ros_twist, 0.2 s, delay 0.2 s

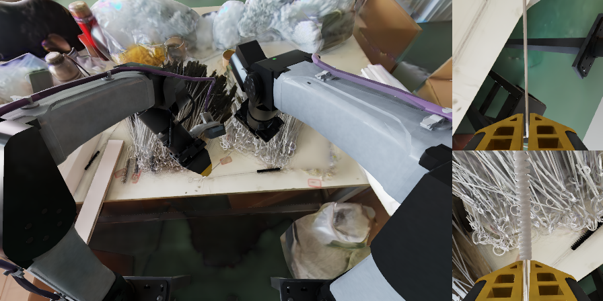R 377 -83 139, 32 -2 -95, -69 -69 -22, 1. L 262 43 131, -38 -54 -75, -57 -50 65, 1. Camera 62 -23 570, 50 4 -87, 1 -100 -4

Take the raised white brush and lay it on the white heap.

right_twist: {linear: {x: -0.006, y: 0.001, z: 0.004}, angular: {x: 0.01, y: 0.00, z: 0.03}}
right_gripper: {position: 0.000}
left_twist: {linear: {x: 0.005, y: 0.000, z: 0.002}, angular: {x: 0.00, y: -0.06, z: 0.00}}
left_gripper: {position: 0.019}
